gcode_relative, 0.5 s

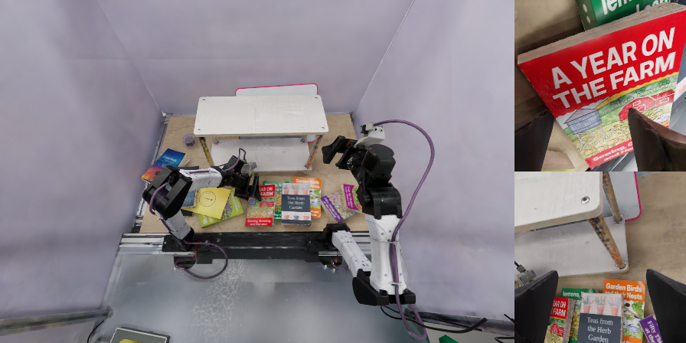R 239 -273 363, 95 10 -30, 2 -96 -27, 88. L 201 21 37, 2 -64 -77, -29 -73 61, 74. Camera -176 -3 952, 49 1 -87, 0 -100 -1

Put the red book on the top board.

T2 G91 G1 X-1.0 Y3.4 Z-0.3 A0.3 B-0.2 C0.0 S74.2
